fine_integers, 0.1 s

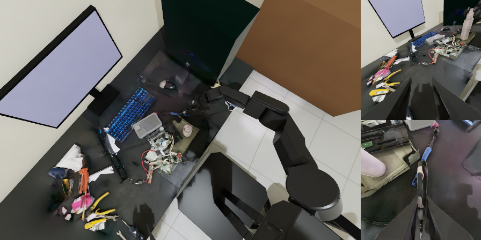R 499 -308 39, 31 46 -83, 82 -57 -2, 17. L 318 317 164, 82 -49 -31, -57 -78 -27, 43. Camera 381 -26 961, 15 -19 -97, -78 -63 0
49935,-30847,3883,-24548,-12706,-7314,1677,31835,31740,16351,22202,-9771,17533,4259

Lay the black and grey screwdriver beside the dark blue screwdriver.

50946,-28696,10442,-23759,-13921,-8251,0,33657,29055,19117,20917,-11816,17371,4360
